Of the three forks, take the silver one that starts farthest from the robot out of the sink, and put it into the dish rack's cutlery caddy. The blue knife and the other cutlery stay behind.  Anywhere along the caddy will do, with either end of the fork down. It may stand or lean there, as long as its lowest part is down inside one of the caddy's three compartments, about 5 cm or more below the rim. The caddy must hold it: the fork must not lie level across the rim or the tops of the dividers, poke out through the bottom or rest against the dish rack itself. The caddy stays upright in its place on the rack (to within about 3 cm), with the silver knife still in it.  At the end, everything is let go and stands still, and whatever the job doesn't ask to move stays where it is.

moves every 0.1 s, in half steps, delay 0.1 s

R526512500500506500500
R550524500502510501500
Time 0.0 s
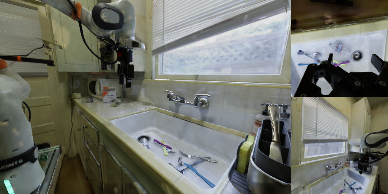C511 R475514395494600507450491586084e377429330

R575536500502516501500
R592544498503520503500
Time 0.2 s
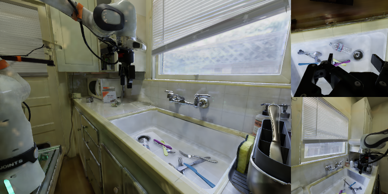C511 R479516394495600508452491587084e379429331

R600548502503522503500
R576536506503518503500
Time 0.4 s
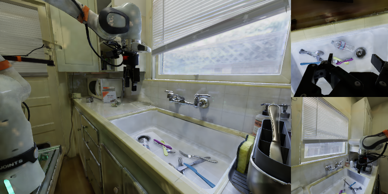C511 R484518394495600508455490589084e383428333

R575534507503518503500
R578534510503520503500
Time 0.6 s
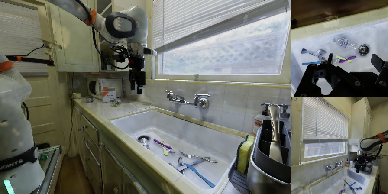C511 R491522393495599509459490591084e389428336

R586538509503522503500
R569530508503518503500
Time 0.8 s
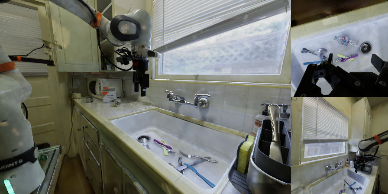C511 R496524394495599509463490592084e394428338

R572536507505518504500
R576540508505520504500
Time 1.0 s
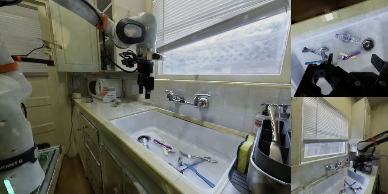C511 R501527394495599510466489593084e398428341

R585546508506522502500
R567536506503518503500
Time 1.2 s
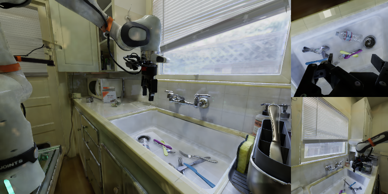C511 R506530394495599511470488595084e403429343

R572540507503518503500
R575542510503520503500
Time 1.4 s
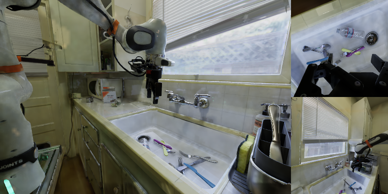C511 R510533394494599511473488595084e408430345

R585548510504522501500
R566540508504518501500
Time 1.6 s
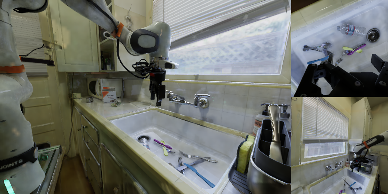C511 R515536394495599512477487596084e412431347

R569544508503518503500
R572546507503520503500
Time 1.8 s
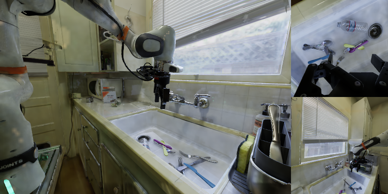C511 R520540394495599513480486597084e417433348

R583552509504522501500
R567542506504518501500
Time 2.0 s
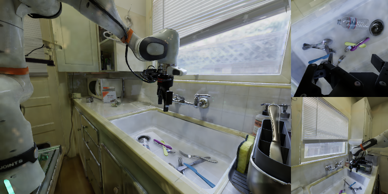C511 R525543395495599514485486598084e421435350

R569548508503518503500
R572550507503520503500
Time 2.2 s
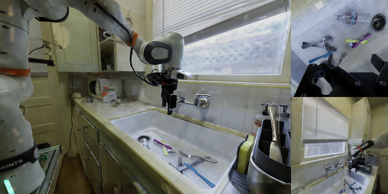C511 R529546395495599514488485598084e425437352

R580554509504522501500
R566544508503518500500
